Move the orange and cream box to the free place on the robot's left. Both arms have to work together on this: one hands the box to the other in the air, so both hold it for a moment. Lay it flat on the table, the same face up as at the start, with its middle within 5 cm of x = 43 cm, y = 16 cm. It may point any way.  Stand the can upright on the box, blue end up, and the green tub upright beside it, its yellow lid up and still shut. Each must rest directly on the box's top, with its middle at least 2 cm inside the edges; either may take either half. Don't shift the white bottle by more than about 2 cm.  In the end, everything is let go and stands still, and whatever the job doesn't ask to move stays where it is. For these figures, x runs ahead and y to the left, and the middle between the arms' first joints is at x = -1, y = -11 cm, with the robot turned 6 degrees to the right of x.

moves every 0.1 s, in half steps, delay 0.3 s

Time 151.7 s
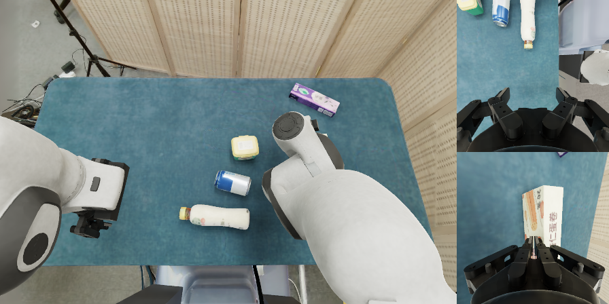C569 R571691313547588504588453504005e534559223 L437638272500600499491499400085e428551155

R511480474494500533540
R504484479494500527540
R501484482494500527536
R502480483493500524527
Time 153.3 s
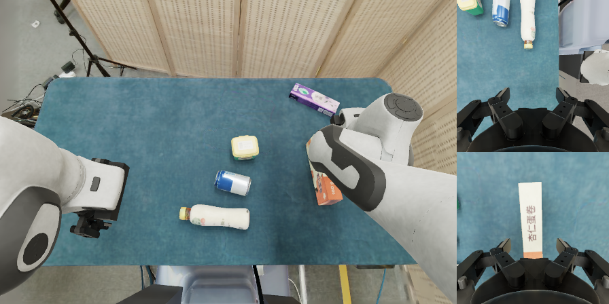C569 R581681310501600501600499504085e553552216 L437638272500600499491499400085e428551155

R503504497
R501506499
R501506499
R501506499
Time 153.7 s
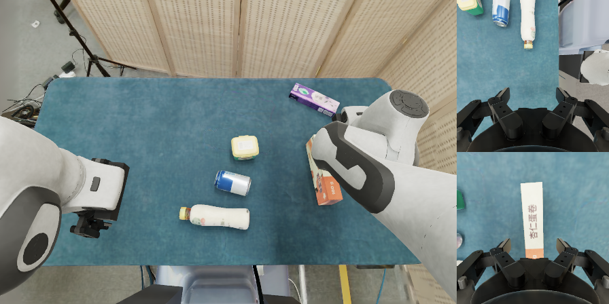C569 R580679310500600500600500504085e554551215 L437638272500600499491499400085e428551155

R501504499
R501504499
R501504499
R503504500
R503504500
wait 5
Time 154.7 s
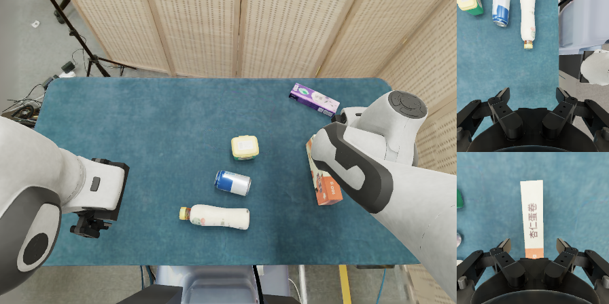C569 R580680309500600499600500504085e554552215 L437638272500600499491499400085e428551155

R500512503
R499526504503498500500
R499544504500496500500
R497556503501494501500
R496550504
R497546506
R497538506
R497530506502498504500
